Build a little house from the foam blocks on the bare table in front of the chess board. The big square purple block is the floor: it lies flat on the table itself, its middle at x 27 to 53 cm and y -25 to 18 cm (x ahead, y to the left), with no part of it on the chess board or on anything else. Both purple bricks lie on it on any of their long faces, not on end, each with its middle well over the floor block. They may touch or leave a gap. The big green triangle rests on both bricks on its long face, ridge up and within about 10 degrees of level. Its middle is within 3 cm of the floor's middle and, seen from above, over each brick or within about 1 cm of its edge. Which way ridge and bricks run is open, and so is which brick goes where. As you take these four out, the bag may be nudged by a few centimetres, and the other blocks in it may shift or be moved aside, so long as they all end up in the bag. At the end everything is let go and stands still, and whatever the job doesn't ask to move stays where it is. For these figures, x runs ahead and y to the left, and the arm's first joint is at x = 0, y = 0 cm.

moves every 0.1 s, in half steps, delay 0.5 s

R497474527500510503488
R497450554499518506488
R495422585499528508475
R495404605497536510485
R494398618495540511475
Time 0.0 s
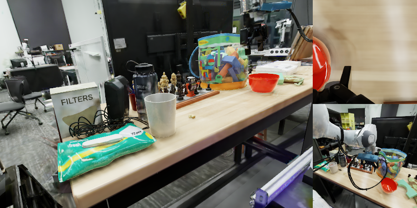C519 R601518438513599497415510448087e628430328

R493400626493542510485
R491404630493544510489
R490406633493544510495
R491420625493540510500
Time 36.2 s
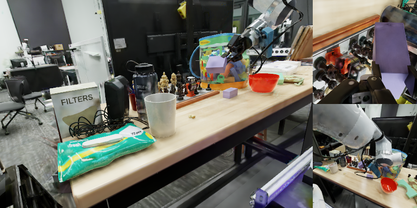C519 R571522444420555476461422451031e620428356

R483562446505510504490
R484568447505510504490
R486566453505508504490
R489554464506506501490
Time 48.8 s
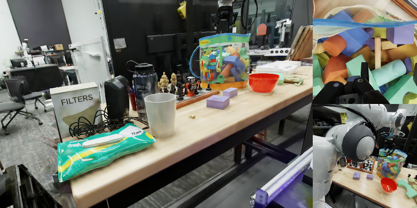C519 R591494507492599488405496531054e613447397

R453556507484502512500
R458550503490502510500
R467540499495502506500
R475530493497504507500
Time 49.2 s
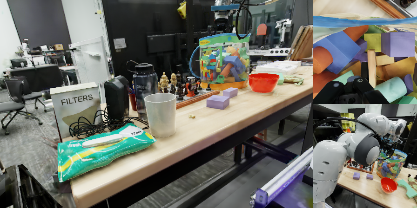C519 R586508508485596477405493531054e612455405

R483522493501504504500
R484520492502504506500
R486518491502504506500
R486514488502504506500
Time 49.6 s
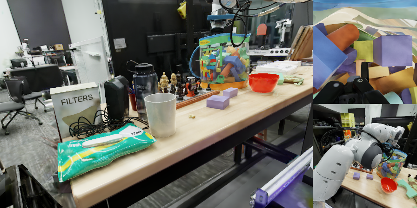C519 R582518508483594469405493531054e611461411

R489506488504504505500
R492498489504504505500
R492494489504504505500
R492492489
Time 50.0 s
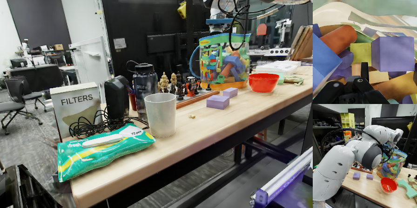C519 R580522508482593469405493532054e611462411

R491492491
R491494491
R495496489500502503460
R499504486498502501460
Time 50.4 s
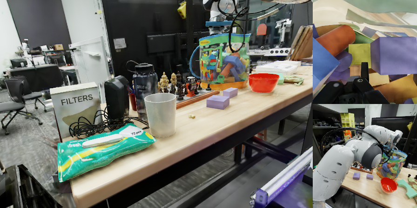C519 R580524508482593469406493532054e611461410

R501512487496502501460
R501516492496500501460
R499514496497500500467
R498510497497500500468
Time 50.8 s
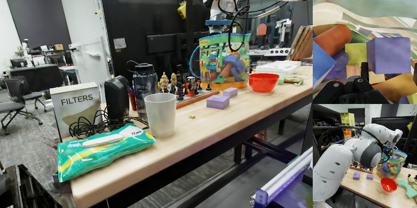C519 R579521508481594471406490532052e611459409

R499508498497500500468
R499508498
R499508498
R499508498
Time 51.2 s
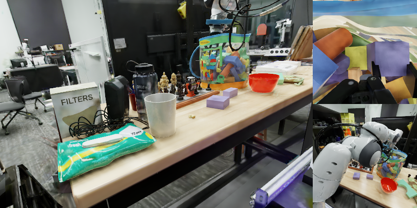C519 R579522507480594471406490533032e612458408

R499508498
R499508498
R499508498
R499508498
R499508498
R499496498
R499484498
R504470499
R510454497500500500490
R523426508509502499490e503486488
R533400515518506494490
R533364525529510486490
R532338531538512477490
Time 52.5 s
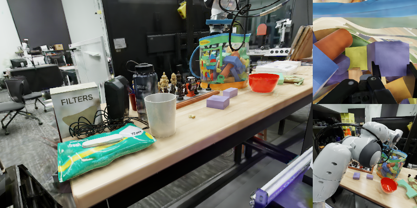C519 R579521507480593470406490534032e612457408

R517330527545514470490
R498334518547514466490
R481354504544514466490
R474374492540514466490
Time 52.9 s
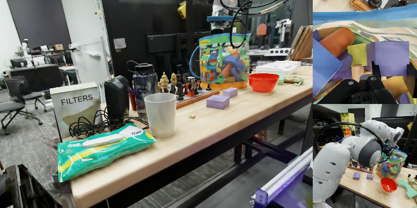C519 R582514508480595475407490535032e612455405

R476398480535512470490
R482416476532510472490
R490432475528508477490
R495442476525508480490
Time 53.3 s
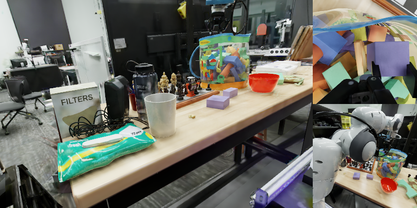C519 R581491510492600495409495540032e610448397

R504456485519506486490
R510468493515504489490
R516474501510502493490
R517478507509502496490
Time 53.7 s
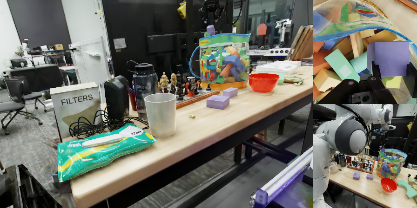C519 R575480507505599509410501545032e606441389

R516476508509500496490
R513474508509500496490
R510476503508500497490
R504482499
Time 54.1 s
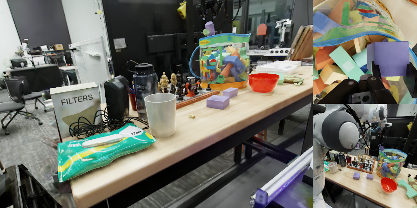C519 R573477504510599514412503547032e605438383

R502492499
R501498502
R500504503
R500504503
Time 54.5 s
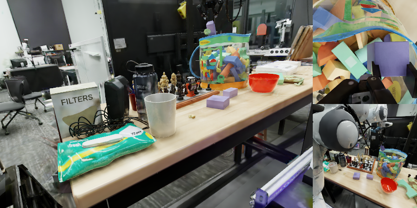C519 R575475505512598516412503547032e605438382

R498504504
hold
hold
hold
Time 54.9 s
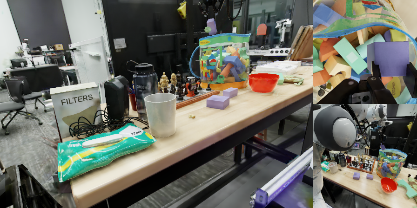C519 R575474504512598518412502547032e606437381

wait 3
R482484486509502491490
R466468470517506483490
R452476444525510477490
R443488418528510474490
R456502411525510477490
R469522406525510480490
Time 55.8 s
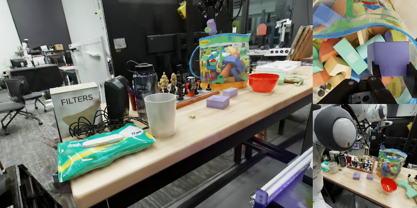C519 R575474505513597518412503547032e605436380

R482540410523510481490
R486552409523510481490
R496544426517506485490
R496548426516506488490
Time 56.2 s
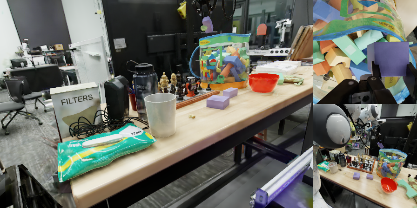C519 R566471499526592530415507551032e604434373

R497550428518506487490
R495558422519508486490
R496546434516506488490
R495548432516504488490
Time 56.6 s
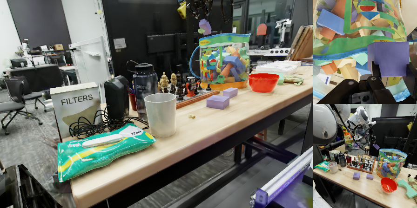C519 R560477488536585538418510556032e605431364

R498550432517504490490
R499556427519504489490
R501544440516504491490
R503546436516504491490
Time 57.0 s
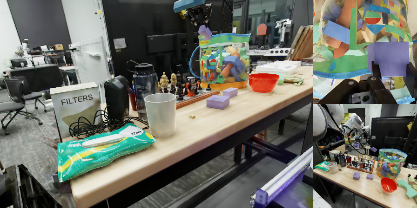C519 R557485480543579543420511559032e606429357

R503548436516504491490
R503556429517504490490
R504544440514502492490
R505544439517502493490
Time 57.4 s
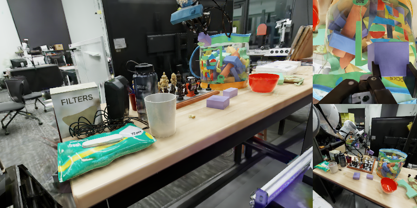C519 R555493471548573548422511561032e607429353

R509544437517502493490
R508552430519502492490
R509540441515502494490
R513542439515502494490
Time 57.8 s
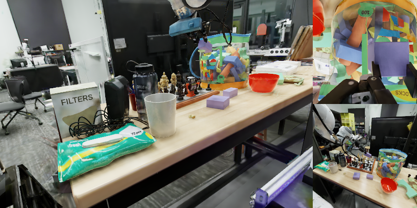C519 R553502463552567553423510563032e607428350

R517542438517502493490
R517548431519502492490
R518536443514502492490
R518538440517502493490
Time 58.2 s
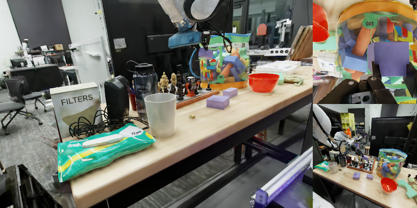C519 R552510455554562557423508564032e607428348

R521540440517502493490
R521548433519502492490
R519536447514502492490
R517542448514502492490
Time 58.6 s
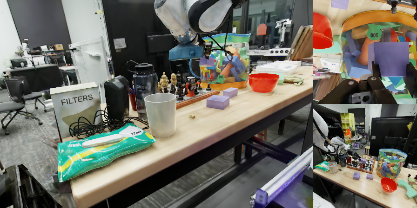C519 R551519446555557561423505564032e606428346

R516548451517502493490
R516548454514502492490
R514554455514502492490
R513554463513502493490
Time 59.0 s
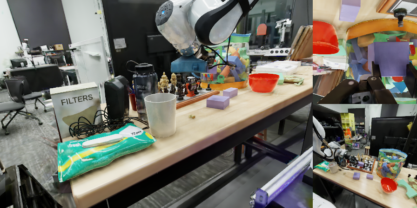C519 R552527438555552565423502563032e605428346

R511538475511502495490
R510536483508504494490
R509532489506504495490
R508524494506504495490
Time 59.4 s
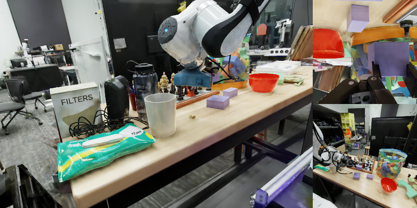C519 R553534431555547568422500563032e603429347

R506522495504504495490
R508518497504502495490
R506514498504502495490
R506512498505502496490
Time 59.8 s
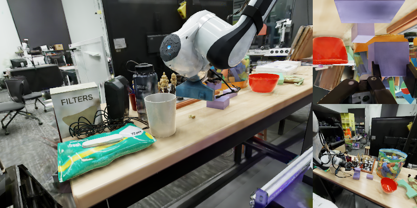C519 R553542427556545570422499563032e599430350

R506512498505502496490
R504508499505504496490
R504508499505504496490
R504506499504504495490
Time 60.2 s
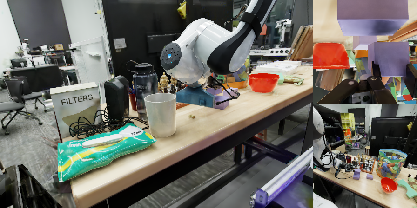C519 R554546427556545570422499563032e597431354

R503502500504502495490
hold
R502496499
R502494499
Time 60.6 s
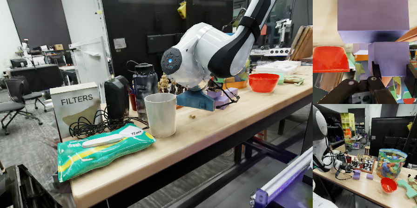C519 R554549427556545570422499563032e595431356

R502494499
R502494499
hold
hold
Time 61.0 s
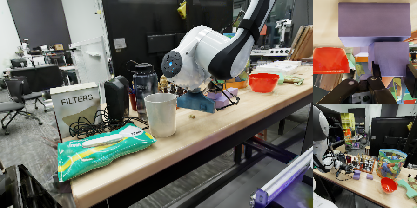C519 R554550427556544570422499563032e594432357

hold
hold
hold
hold
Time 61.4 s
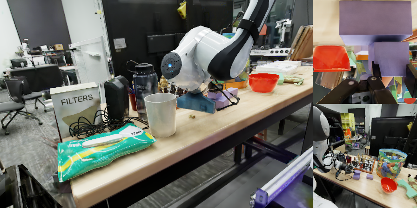C519 R554549427557542570422499563032e594432357

R502500499498502501526
R502500499498502501526
R502500499498502501526
R503502500498502501519
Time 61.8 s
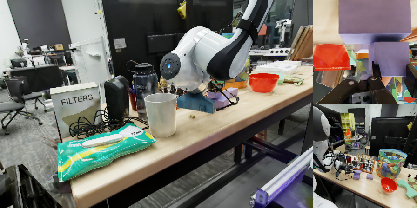C519 R554549427557542570423499563032e594432357

R488488479498500501510
R472472461
R480462480484488499500
R496456505473478497500
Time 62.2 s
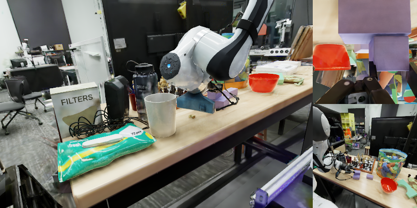C519 R554549427557542570423499563048e594432357

R516458535463468497507
R532464551459464498507
R543470556457462499515
R543476553456460497509
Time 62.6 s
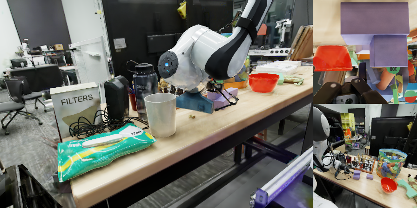C519 R551548423557544569423500564058e595431355

R541482547454458498517
R537486545456458500509
R536488543456458500512
R535490541456456500500
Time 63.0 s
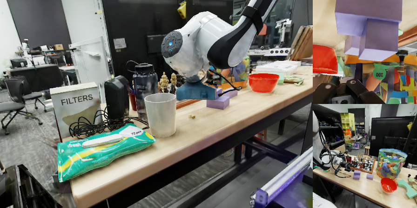C519 R552544430549556567415512552066e603429348

R535490539457456502500
R534490537457456502500
R535488534458454503500
R533488533459454505500
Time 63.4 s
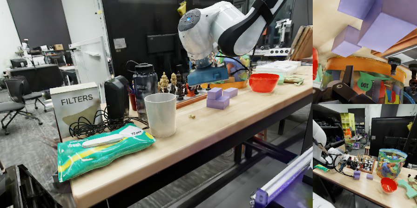C519 R557542439538570560408522533084e611428341

R532482531462454505500
R531480529462454505500
R530474525463452507500
R531472522464452509500
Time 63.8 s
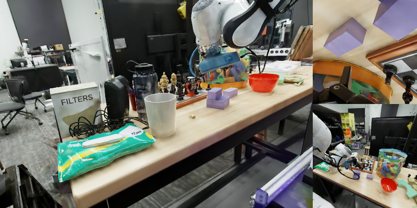C519 R563541446528583548404527510088e616428341

R539468516464452509500
R544466510463452507500
R544462503466452507500
R540464501471456508500
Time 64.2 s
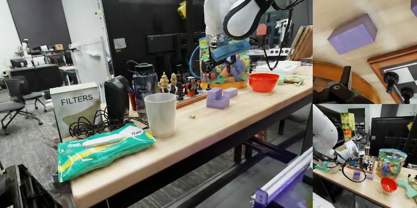C519 R570540451518592534404524486088e620428342

R528470497479466508500
R526470496480468507500
R527470493480468507500
R527472493481470508500
